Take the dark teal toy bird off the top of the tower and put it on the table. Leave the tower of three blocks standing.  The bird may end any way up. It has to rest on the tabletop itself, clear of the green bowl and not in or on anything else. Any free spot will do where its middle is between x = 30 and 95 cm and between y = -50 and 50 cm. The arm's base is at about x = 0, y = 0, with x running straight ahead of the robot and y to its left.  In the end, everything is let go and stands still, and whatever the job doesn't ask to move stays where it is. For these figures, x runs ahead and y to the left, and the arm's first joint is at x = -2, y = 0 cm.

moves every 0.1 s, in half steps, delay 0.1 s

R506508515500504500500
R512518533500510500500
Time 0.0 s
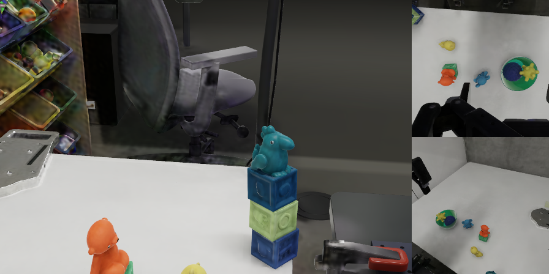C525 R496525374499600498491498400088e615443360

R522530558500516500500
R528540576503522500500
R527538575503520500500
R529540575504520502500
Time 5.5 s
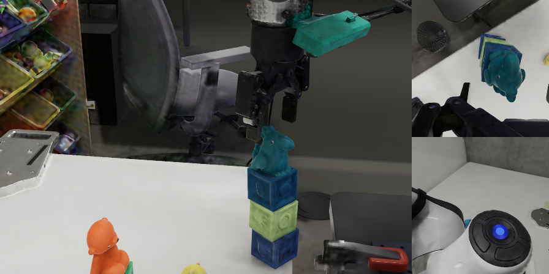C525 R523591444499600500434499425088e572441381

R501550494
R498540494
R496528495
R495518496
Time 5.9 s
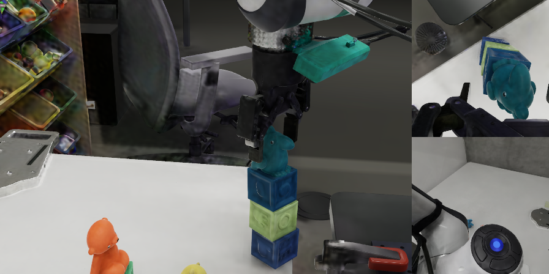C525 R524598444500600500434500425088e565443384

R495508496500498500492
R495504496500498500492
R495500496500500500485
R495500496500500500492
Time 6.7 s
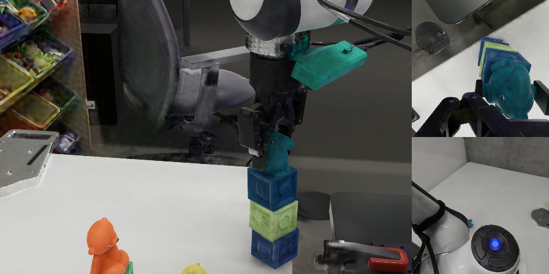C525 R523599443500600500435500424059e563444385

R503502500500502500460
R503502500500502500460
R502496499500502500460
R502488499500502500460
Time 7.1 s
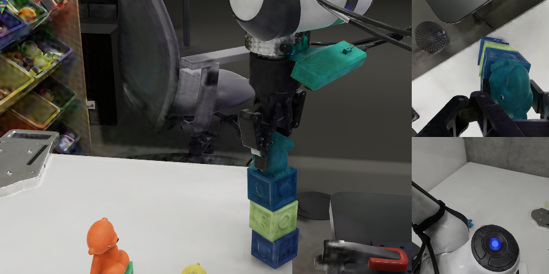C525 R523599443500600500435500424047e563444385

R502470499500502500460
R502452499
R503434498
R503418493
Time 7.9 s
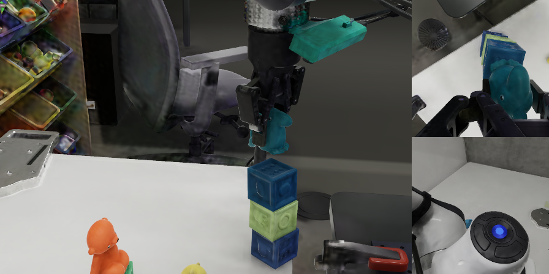C525 R522589445499600501435500424047e572441381

R509490486
R503494488
R501496492
R499498496
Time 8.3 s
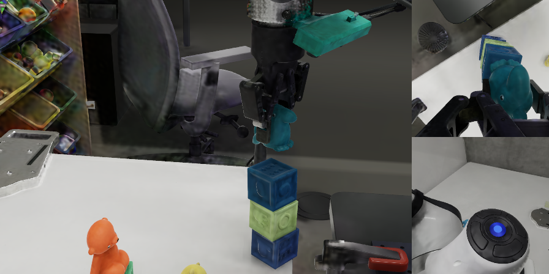C525 R523588443500600500434500424047e574440380

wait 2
R500502503
R500502503
hold
R500502503
R500502503
R500502503
R500502503
R500502503
R500502503
R500502503
R500502503
R500502503
R500502503
R500502503
R500502503
R484502519
R467502533
R446504551
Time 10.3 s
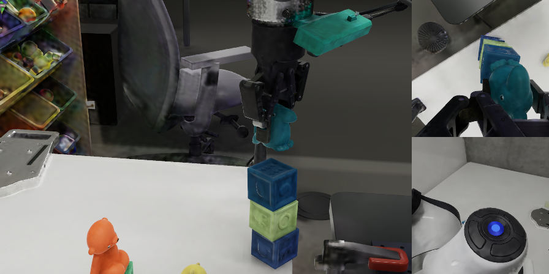C525 R521587445499600501434500425047e572441381

R431508562
R427514560
R424522562496496498490
R422528563496496498490
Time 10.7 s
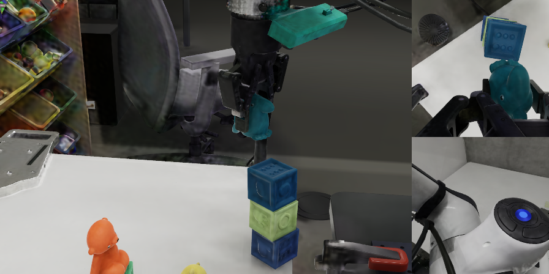C525 R513588453499600502433501426047e565443384

R422532566496496498490
R439528552496496498490
R442536549496496498490
R442544549494496499490
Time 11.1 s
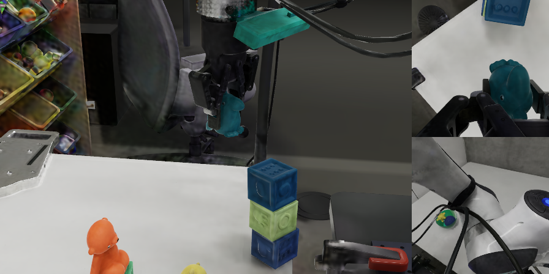C525 R504591461500600502434502425047e555448389

R437552556496496501490
R448544545496496501490
R452556542496496501490
R453568537494496502490
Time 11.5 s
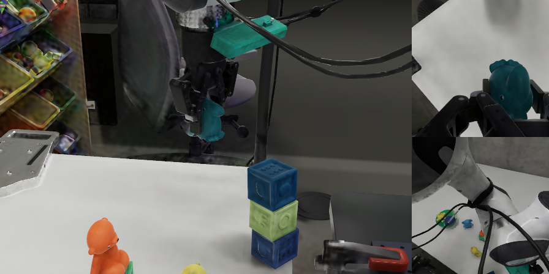C525 R497597468501600503434502425047e547455394

R449578539494496502490
R459564532494498502490
R464574529
R466580525
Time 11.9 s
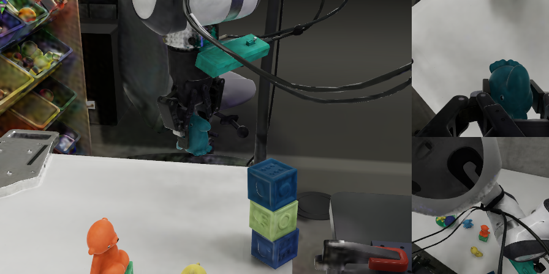C525 R492608473502600501434502425047e539464401

R466590525495496504490
R471574521498496504490
R472580520
R475584516499498506490
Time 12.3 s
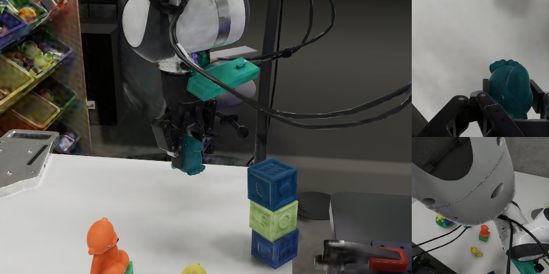C525 R490617475503600500434502425047e535471405

R475582513499498506490
R479580512499498506490
R481572511499498506490
R483560510499498506490
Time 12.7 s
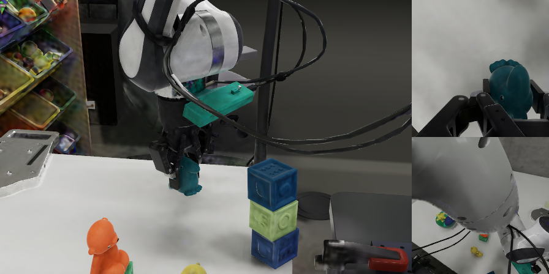C525 R489629476503600500434502425047e531479409

R484548509499498508490
R485538506499498508490
R486532505499498508490
R488526504499498506490
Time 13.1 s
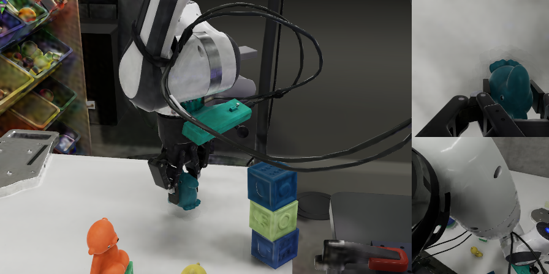C525 R488635477502600500434502425047e529484411

R488524504
R487524502499498506490
R488522501499498506490
R488520501499498506490
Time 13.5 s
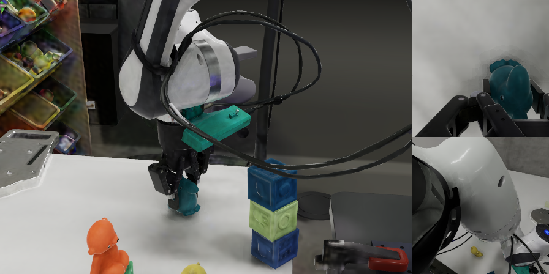C525 R488638477503600500435502424047e529487412

R490514500499500506490
R490510500499500506490
R490506500499500506490
R490506500499500506490
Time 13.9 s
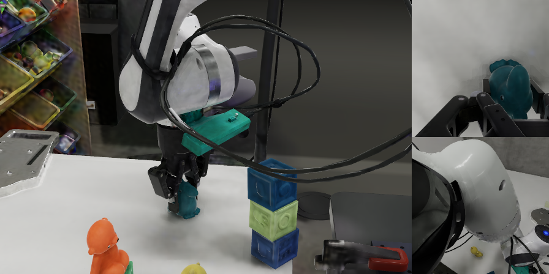C525 R488639477503600500435502424047e528488412

R490506500499500506490
R490506500499500506490
R490506500499500506490
R490506500499500506490
R490506500499500506540
R490506500499500506540
R490506500499500506540
R490506500499500506534
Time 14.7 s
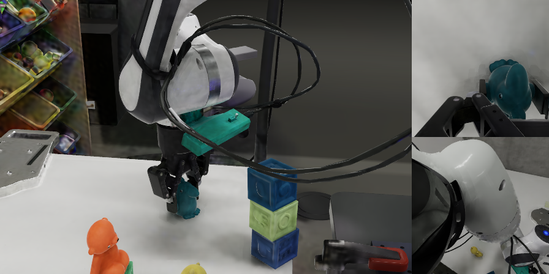C525 R488639477502600500434502425063e528488412

R493494500499498506525
R496484501498498504516
R498454501500498503507
R499426498
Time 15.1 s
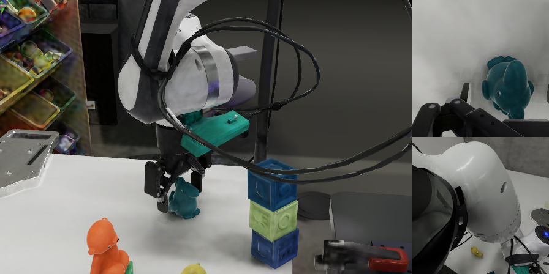C525 R487639478500600500435501424088e529487412

R501390494
R509364489
R518364480
R526374474496498495500
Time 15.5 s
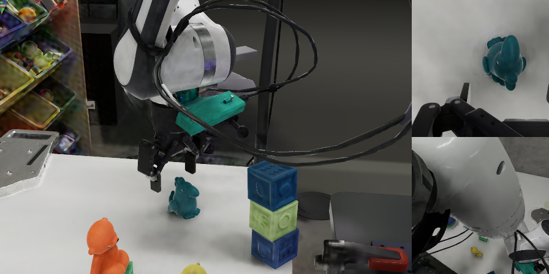C525 R483623481497600502434499425088e532480410

R528412470495498494500
R529448469495498494500
R531474471497498492500
R528488475497498492500
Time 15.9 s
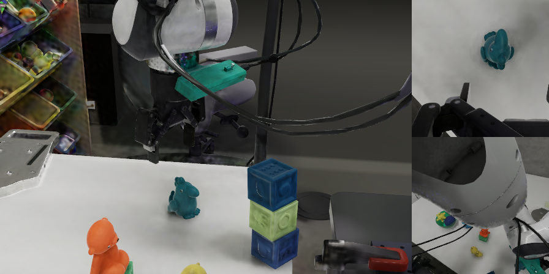C525 R483616480496600501434498425088e535473407

R525490477497498492500
R523486481498498494500
R517484483
R511484487
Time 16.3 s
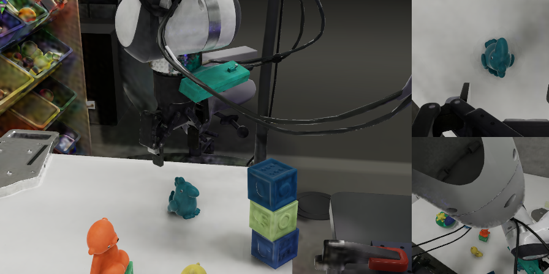C525 R486616478499600500436499423088e535472406

R507488493
R502494496
hold
R500504503
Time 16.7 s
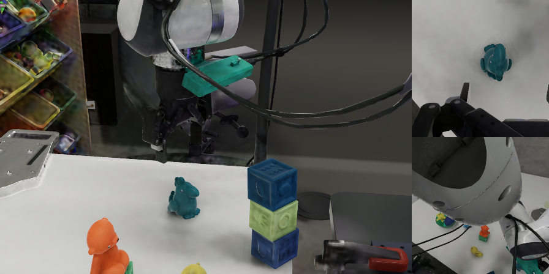C525 R487614477499600499436499423088e536470405

R498506504
R498504504
R498504504
R498504504
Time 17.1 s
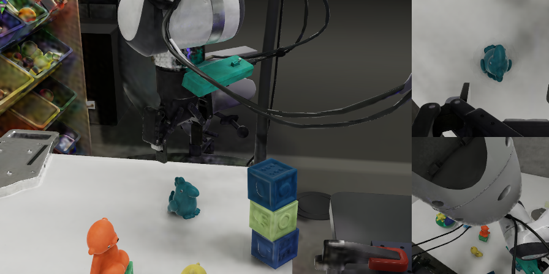C525 R487614477500600499435499424088e536470405

R498504504
R498504504
R498504504
R498504504
R498504504
R498504504
R496504505
R496504505
R496502505
R495502504
R497500502
hold
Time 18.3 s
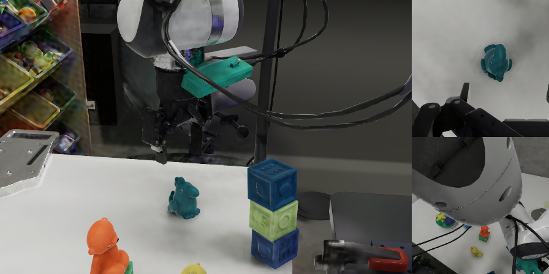C525 R487615477500600500435499424088e535471406

hold
hold
hold
hold
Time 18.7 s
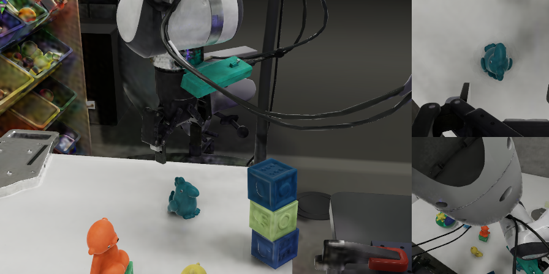C525 R487615477499600500435499424088e535471406

hold
hold
hold
hold
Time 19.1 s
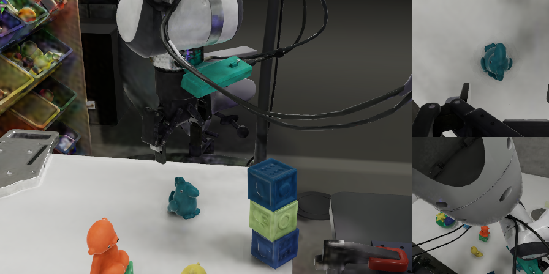C525 R487615477499600500435499424088e535471406

hold
hold
hold
hold
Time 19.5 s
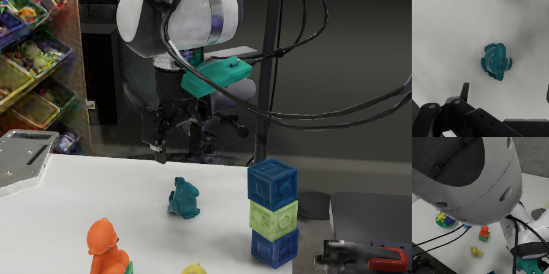C525 R487615477499600500435499424088e535471406

done
